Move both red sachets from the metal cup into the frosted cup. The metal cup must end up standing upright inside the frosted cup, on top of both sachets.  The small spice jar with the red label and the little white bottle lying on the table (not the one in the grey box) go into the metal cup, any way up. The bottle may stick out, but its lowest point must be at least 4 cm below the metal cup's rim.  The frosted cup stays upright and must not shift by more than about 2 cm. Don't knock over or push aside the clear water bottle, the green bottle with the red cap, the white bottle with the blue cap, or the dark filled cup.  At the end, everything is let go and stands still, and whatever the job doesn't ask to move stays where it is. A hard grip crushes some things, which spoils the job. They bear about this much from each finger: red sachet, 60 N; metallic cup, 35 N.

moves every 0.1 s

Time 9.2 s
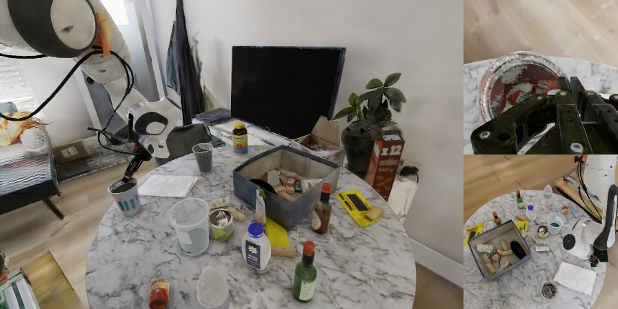C528 R391615419437576487492511599007e425486338

R499502500499500500492
hold
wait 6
R500487500499501499496
R500473500499501498496
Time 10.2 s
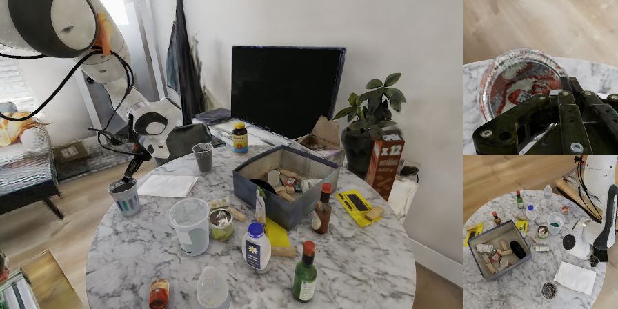C528 R391615419437576487492511599005e424486337

R501449499498503495496
R503427498497504493496
R515416490496506487496
R514432487497505489496
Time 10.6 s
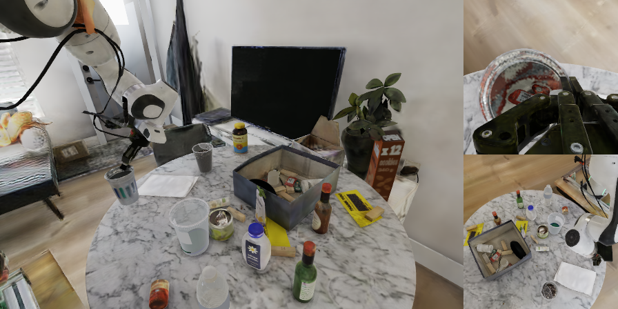C528 R393600422440579488497513599005e421479332

R524438475495506485496
R531455467494507483496
R538463463493508482496
R540467462493508482496
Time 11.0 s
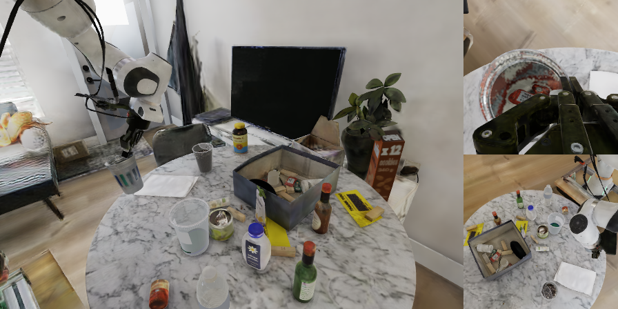C528 R401588417450586488506517598005e415470323

R529475469495506486496
R529479469495506486496
R532483468495507485496
R538484465494508483496
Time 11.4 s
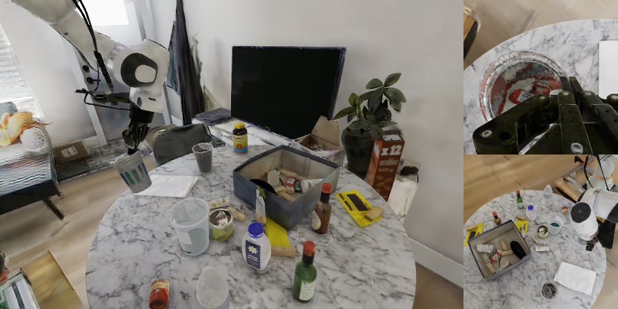C528 R411583411460591487515520597005e412465317

R529485471496506486496
R530486470496506486496
R532487469496507485496
R538488466495508483496
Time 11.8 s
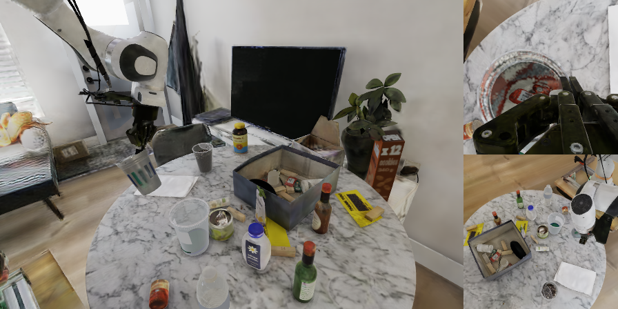C528 R421581404471594485523523595005e410463312

R530489472497507487496
R531490473497507486496
R534491472497507485496
R540492469496508483496
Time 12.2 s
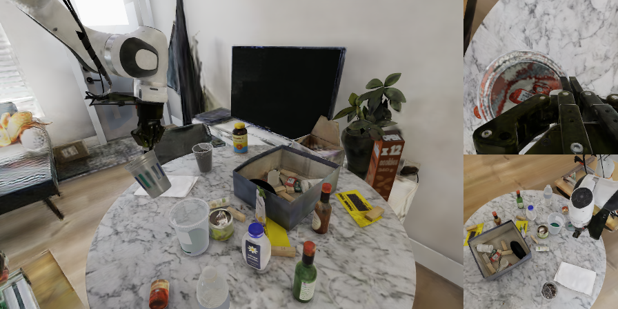C528 R430581397481596481532524592005e409461309

R532493474498506486496
R534493474498506486496
R537494473498507485496
R542495471498508483496
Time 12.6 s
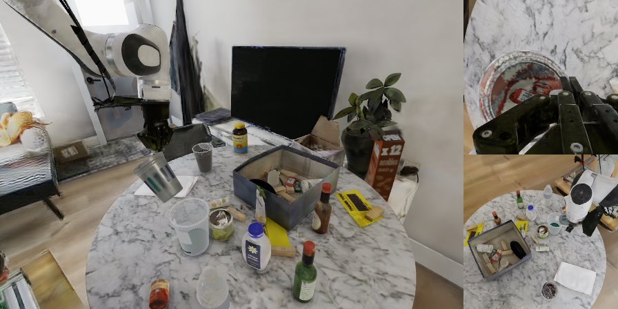C528 R440580391491597477541524588005e408460306

R533495476499506486496
R534496476499506486496
R536496475499507485496
R541497472498507483496
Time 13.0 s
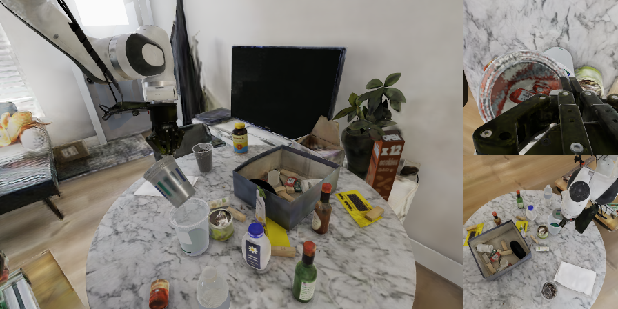C528 R451581384502596473550522584005e408459305

R532497478499506486496
R532499477499506486496
R534501477499506485496
R540503474499507483496
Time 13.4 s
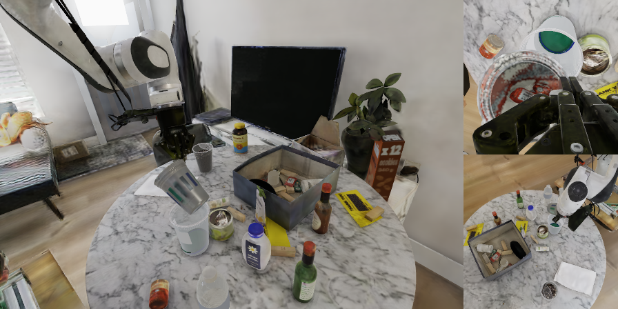C528 R461582378512594469558519579005e409459304

R530501479500505487496
R530506480499505487496
R531511480499505486496
R536517479498506484496
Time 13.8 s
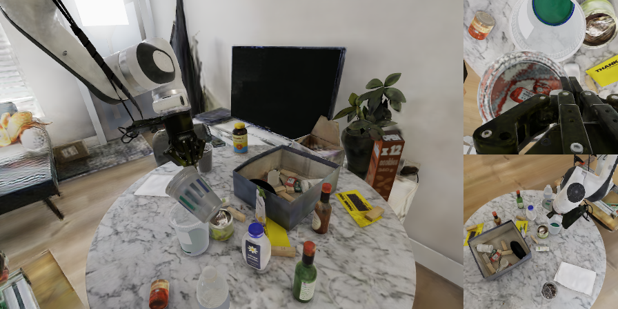C528 R470585371522591465565514575005e410460304

R529515484499505488496
R526522487497505485496
R523526490496505483496
R518523494497504485496
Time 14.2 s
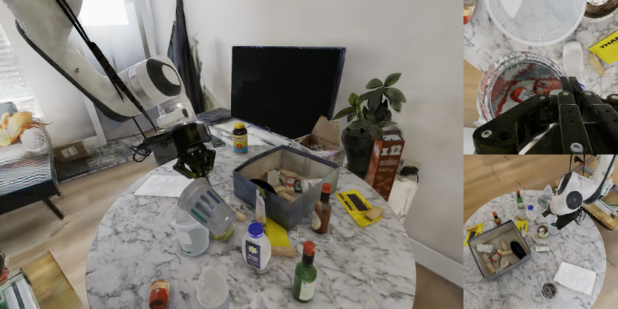C528 R478591365532585458571508570005e414462308

R507521502493502484496
R499515509490500482496
R494509514486499479496
R492506517485499479496
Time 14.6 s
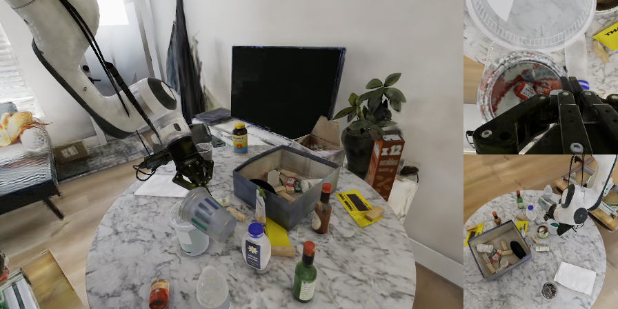C528 R477597365545573449573504569005e416466317

R496503516489499483496
R499502515489500484496
R502500512490500485496
R502499512489500485496
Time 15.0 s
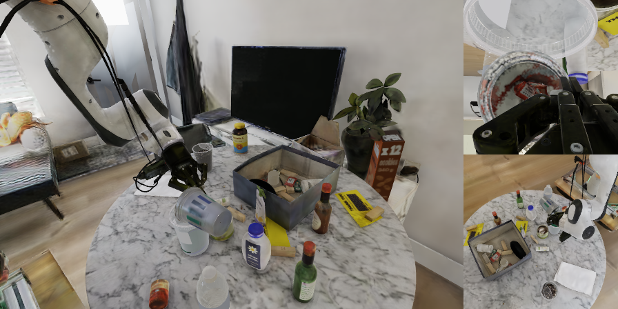C528 R475599367554559441573501568005e416473327

R500500513489499485496
R499500513489499484496
R499500513489499484496
R501499512492499488496e489523527
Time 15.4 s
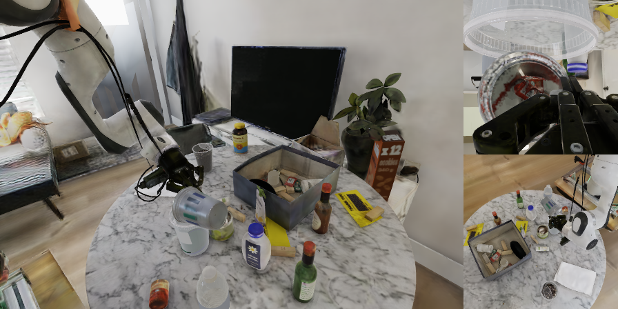C528 R473601368562544435573499568005e415479335

R503498510495499492496e490515518
R505495508498499495496
R505493506499500497496
R504492505
